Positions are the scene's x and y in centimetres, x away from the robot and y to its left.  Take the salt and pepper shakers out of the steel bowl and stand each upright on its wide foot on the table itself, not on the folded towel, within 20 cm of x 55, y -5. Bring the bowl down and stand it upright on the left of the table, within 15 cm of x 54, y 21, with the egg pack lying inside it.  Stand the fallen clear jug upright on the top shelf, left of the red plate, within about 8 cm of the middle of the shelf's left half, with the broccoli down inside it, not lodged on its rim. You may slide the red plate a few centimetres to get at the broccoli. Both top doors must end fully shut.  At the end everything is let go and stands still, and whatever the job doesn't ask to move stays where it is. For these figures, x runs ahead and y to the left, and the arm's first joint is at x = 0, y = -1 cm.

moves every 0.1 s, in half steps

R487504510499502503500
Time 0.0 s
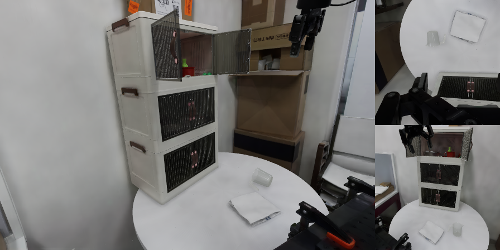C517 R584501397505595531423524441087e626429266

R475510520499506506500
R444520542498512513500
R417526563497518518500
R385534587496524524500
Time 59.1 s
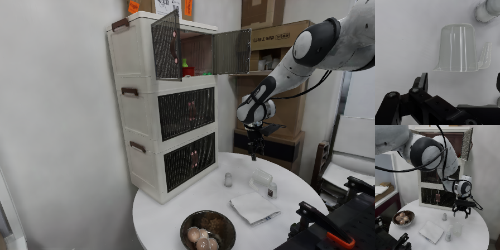C517 R589626473514598486429500429086e601497385

R489516490
R498512492
R503506498
R504500500
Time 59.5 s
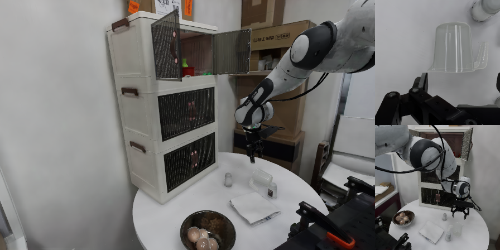C517 R587629472515598485429500429086e600498385

R506498501
R504496500
hold
hold
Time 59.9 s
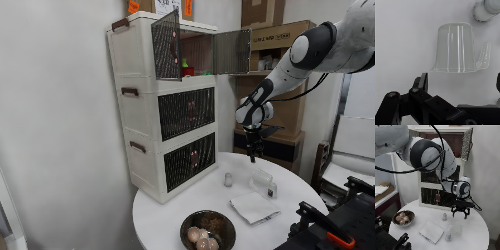C517 R588628472516598485429501429086e599499385

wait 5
R501514494
R505530492
R509558485498498501500
R515584482
R513578490
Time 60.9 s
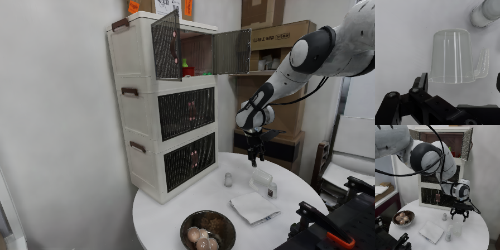C517 R589634468516597482429499430086e600502385

R513584499
R514584503506496501500
R514584508507494500500
R514584508507494500500
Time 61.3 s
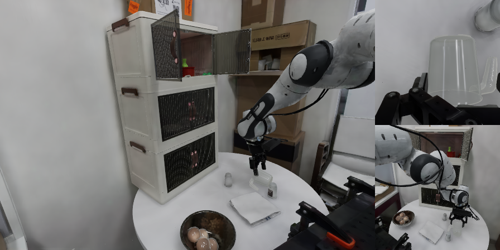C517 R591645466516597481429498430086e600510384

R513574510507494500500
R511564514507494500500
R508542516507494500500
R505526520507496500500
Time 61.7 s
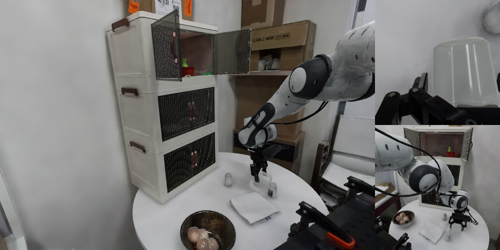C517 R592653465516597482429498430086e600518383

R504514518507496500500
R503508520507496500500
R502508515504496500500
R503508512504496500500
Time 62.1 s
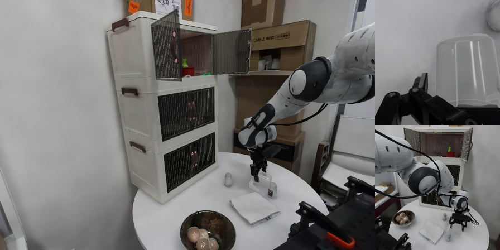C517 R592653466515597483429499430086e600520382

R504510510504496500460
R501508506504496500460
R503506505502496499460
R504502502502498499460
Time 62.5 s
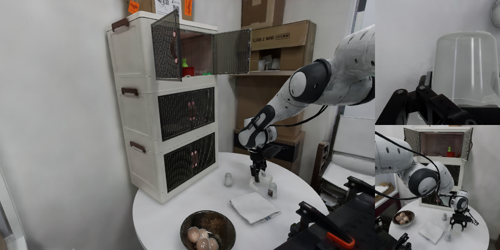C517 R592654467515598484430499429075e600521382

R503502501502498499460
R503502498502500499460
R503504498
R503504498
R503504498
R503504498
R502488496
R502472496
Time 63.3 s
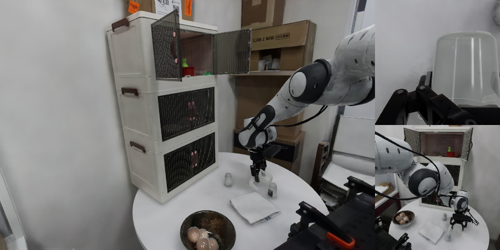C517 R592654468516598485431500428075e600520382

R502448496
R502426492
R503418489
R502418485494504499490
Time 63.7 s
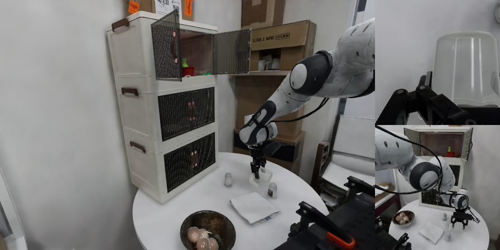C517 R592649470515598488432502427075e601515383

R500436481494504499490
R500456477493504500490
R499470475494506499490
R500478477494506499490
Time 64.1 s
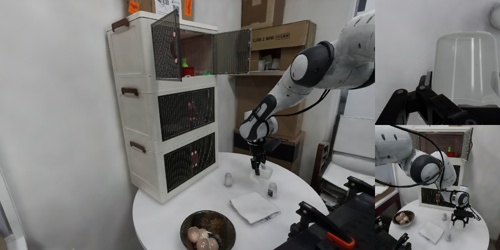C517 R593645470516598487432501426075e601510384

R499478479494506499490
R499476484494506499490
R498478485
R499484484
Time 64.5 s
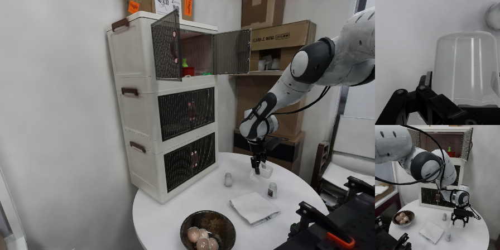C517 R593643469516598487431501428075e601507385

R499492484
R499500487
R498504492
R498504497
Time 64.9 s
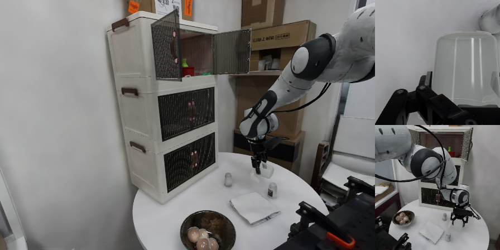C517 R593642467516597484430500428075e601505385

R498504501
R498502504
R499502506
R499502506
R499502506
R500502504
R500502504
R500502504
R500502504
R499504503
R499504503
R498506501
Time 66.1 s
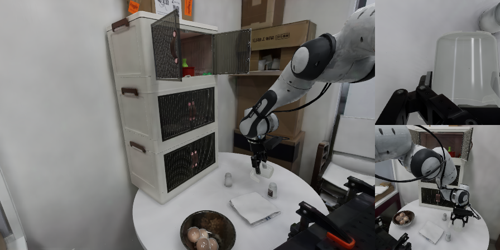C517 R593641467516597484430500429075e601505385

R498506501
R498504501
hold
hold
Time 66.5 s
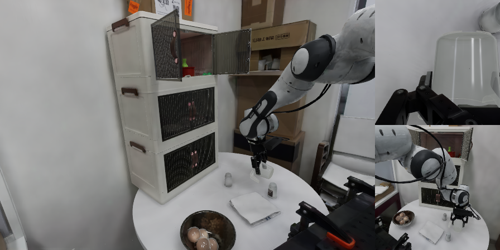C517 R592642467516597484430500429075e601506385

hold
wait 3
R502482499
R502466499
R499428498
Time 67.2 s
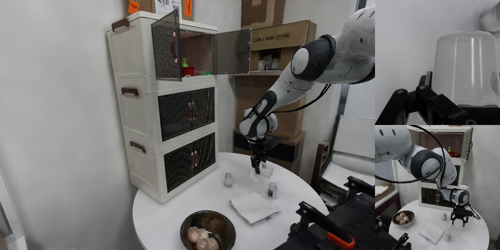C517 R592641468516598485430500429075e601505385

R498392497502500499490
R479358489510508494490
R464336480517516490490
R444336471526526484490
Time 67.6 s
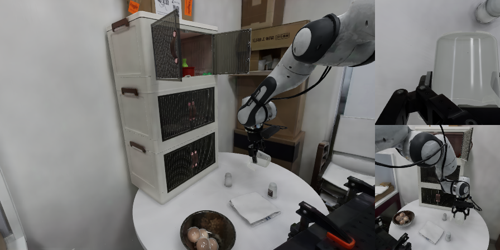C517 R590628472516598489428504430075e601494385

R434344461531532478490
R433354456535536476490
R438360456538538474490
R443364460539540476490
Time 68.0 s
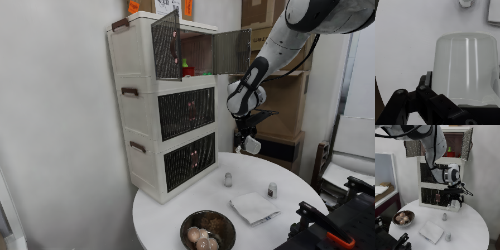C517 R574604471528596503419525446075e588473378

R446364465540540478490
R446362470542540481490
R447362471542540481490
R441354468543536485490
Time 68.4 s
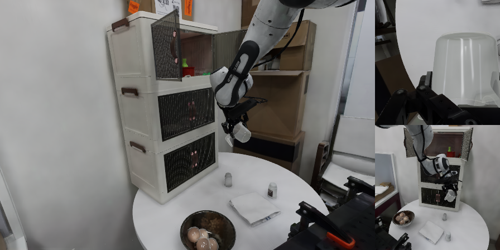C517 R562585470539590517415543468075e577461368

R435346467542532488490
R429340461543524497490
R427338458543516504490
R430340454540504515490
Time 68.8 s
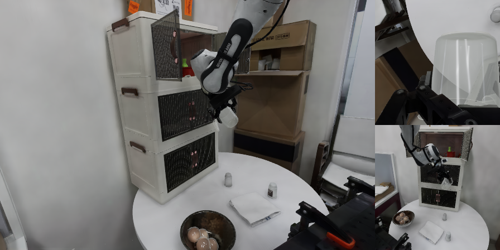C517 R547566470543585531414549485075e570452358

R433344448537494522490
R439356446533484531490
R444370443531476535490
R452388441525470536490
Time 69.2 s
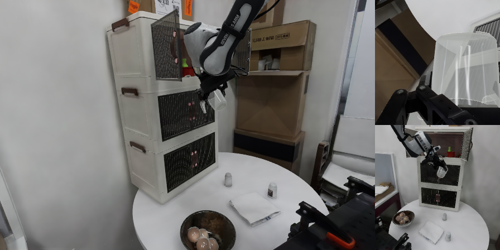C517 R531540467529580553410541487075e574438345

R458402439520466537490
R461414437517464539490
R464420438514462538490
R465424439514460538490
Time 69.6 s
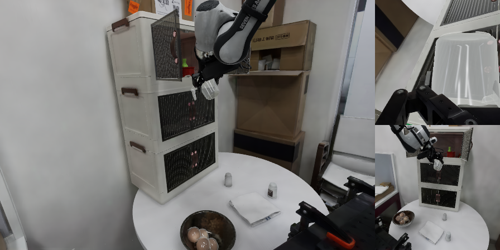C517 R521526463504576565408528473075e582430337

R465426439511460538490
R464426442513458537490
R466424445512456535490
R466424448514456534490
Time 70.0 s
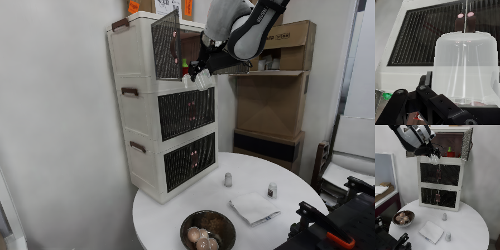C517 R513515458477569568412515455075e588427334

R464422449514456534490
R456422455515456536490
R448420461515458536490
R430422485518460536490
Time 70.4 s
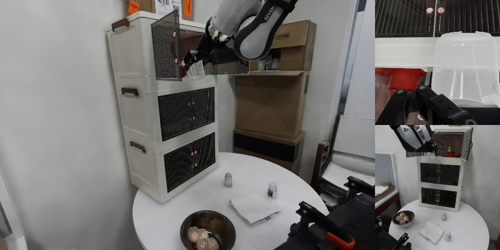C517 R504504453452558565422506437075e593426336

R410424506518462536490
R388448539514472531490
R371472561510480527490
R362490578509486523490
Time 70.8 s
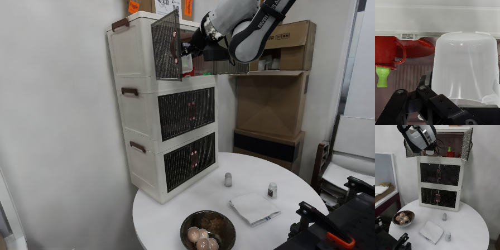C517 R490496457438547562430502428075e593431345

R361498588509490518490
R368506591510494517490
R374514594510496517490
R399536576512498516490
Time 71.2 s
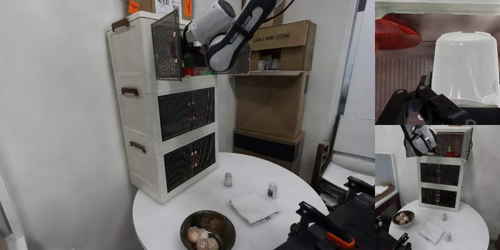C517 R472498468433541561432499426075e584443357

R423558559514500515490
R449564539516498514490
R461560521515498512490e440568521
R481540514512498509490e467550518
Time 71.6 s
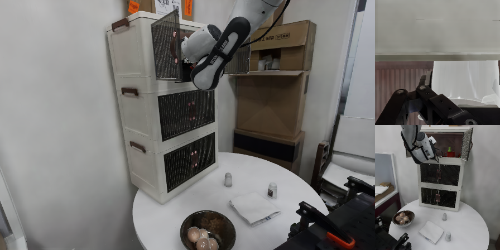C517 R463509473430535563433499426075e573455362

R495524515510500508490
R506510513508500505490
R508510509
R509510506
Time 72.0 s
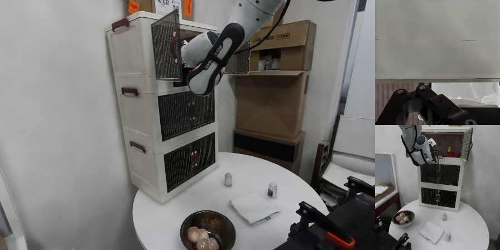C517 R462510474429532563433500425076e571458363

R510510505
R510510505
R509510504
R508510502
